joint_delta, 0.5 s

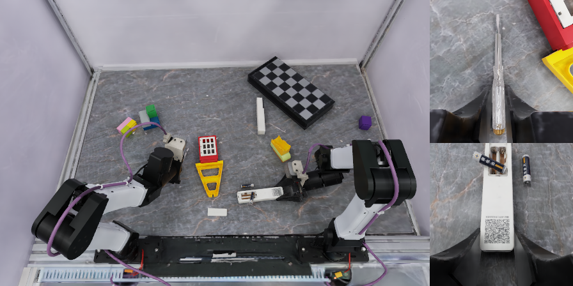R joints -1 99 33 -41 -68 -107, 180 -162 18, -10 93 -36, 99 10 0, 36. L joints -29 78 19 19 -7 -4, 274 171 19, 72 -26 -64, -36 -93 -2, 13. Camera -164 13 955, 49 3 -87, 0 -100 -3

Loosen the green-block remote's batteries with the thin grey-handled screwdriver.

R500502504497514502473 L499517500531499503487
